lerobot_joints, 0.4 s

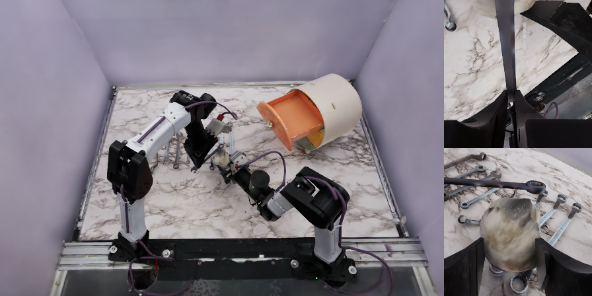R joints 49 111 33 78 4 -11, 318 38 93, 71 71 -1, 70 -69 18, 54. L joints -27 113 105 -85 16 14, 277 122 145, -15 -21 -97, -63 -73 26, 10. Camera -150 -16 954, 52 7 -85, 9 -100 -3
{"right_j1.pos": 49.1, "right_j2.pos": 111.1, "right_j3.pos": 32.7, "right_j4.pos": 78.4, "right_j5.pos": 4.1, "right_j6.pos": -11.2, "right_grip.pos": 59, "left_j1.pos": -27.2, "left_j2.pos": 112.6, "left_j3.pos": 105.3, "left_j4.pos": -84.5, "left_j5.pos": 15.6, "left_j6.pos": 13.5, "left_grip.pos": 10}

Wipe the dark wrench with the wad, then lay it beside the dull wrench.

{"right_j1.pos": 48.2, "right_j2.pos": 110.0, "right_j3.pos": 31.3, "right_j4.pos": 79.0, "right_j5.pos": 3.3, "right_j6.pos": -11.2, "right_grip.pos": 53, "left_j1.pos": -26.0, "left_j2.pos": 111.6, "left_j3.pos": 103.5, "left_j4.pos": -82.9, "left_j5.pos": 15.1, "left_j6.pos": 13.1, "left_grip.pos": 0}
